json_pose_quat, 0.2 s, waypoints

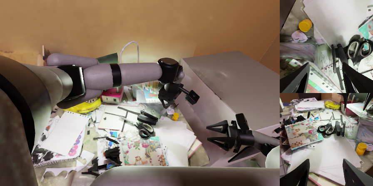R 347 -222 126, 27 93 -25, 96 -28 -1, 50. L 479 -71 154, -1 0 -100, -81 59 0, 49. Base. Camera 64 58 618, 72 0 -70, 1 -100 1
{"right": {"position": [0.347, -0.222, 0.126], "rotation": [0.371, -0.632, -0.473, -0.488], "gripper": 0.050}, "left": {"position": [0.479, -0.071, 0.154], "rotation": [0.004, 0.455, -0.890, 0.001], "gripper": 0.049}, "base": [0.000, 0.000, 0.000]}

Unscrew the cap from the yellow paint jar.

{"right": {"rotation": [0.371, -0.633, -0.474, -0.487]}, "left": {"gripper": 0.050}, "base": [0.006, -0.008, -0.016]}
